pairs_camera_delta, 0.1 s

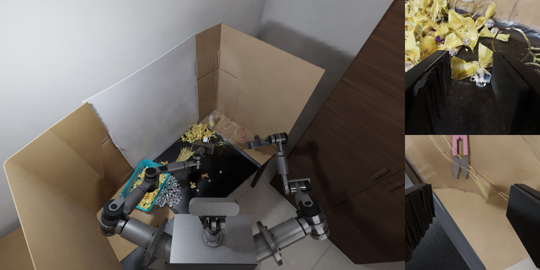R 350 68 1445, -7 15 99, 98 -18 10, 60. L 33 44 1529, 21 -28 94, 96 21 -16, 33. Camera 1342, -1 -55 -83

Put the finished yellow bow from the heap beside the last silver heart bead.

R: position x=+0 y=+0 z=+0 grip=+1 | L: position x=+1 y=+7 z=-6 rotation rx=+0.1 ry=-0.3 rz=-0.4 grip=-6
